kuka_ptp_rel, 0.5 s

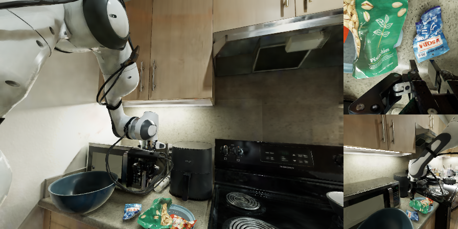R joints -1 17 7 -123 4 142 -11, 573 72 136, 1 7 -100, -25 97 6, 22. Camera -25 -299 424, 93 37 7, 37 -93 3

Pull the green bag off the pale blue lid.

PTP_REL {A1 -17.87, A2 11.90, A3 3.12, A4 13.80, A5 18.17, A6 -14.46, A7 -29.25}
GRIP(88.6)
